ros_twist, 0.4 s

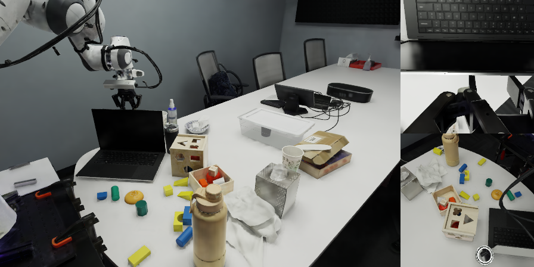R 574 431 207, -2 -2 -100, -70 71 0, 44. Camera 126 -650 646, 57 69 -44, 77 -64 -1

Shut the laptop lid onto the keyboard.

twist: {linear: {x: -0.092, y: -0.087, z: -0.015}, angular: {x: 0.00, y: 0.00, z: 0.00}}
gripper: {position: 0.044}
